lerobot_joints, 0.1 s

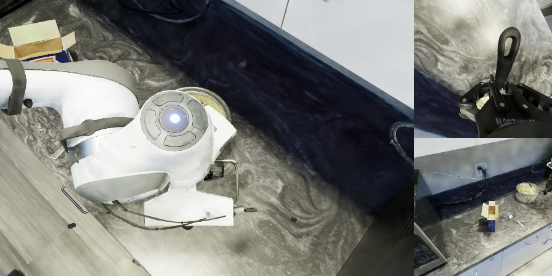R joints -13 44 -9 -88 21 135 -75, 695 -222 85, 13 11 -98, -65 76 0, 24. Camera 534 -402 722, 36 29 -89, 65 -76 1
{"j1.pos": -12.7, "j2.pos": 44.3, "j3.pos": -8.9, "j4.pos": -87.8, "j5.pos": 21.1, "j6.pos": 135.3, "j7.pos": -74.6, "grip.pos": 27}

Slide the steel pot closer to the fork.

{"j1.pos": -9.3, "j2.pos": 34.3, "j3.pos": -9.0, "j4.pos": -102.5, "j5.pos": 21.0, "j6.pos": 140.1, "j7.pos": -73.5, "grip.pos": 0}
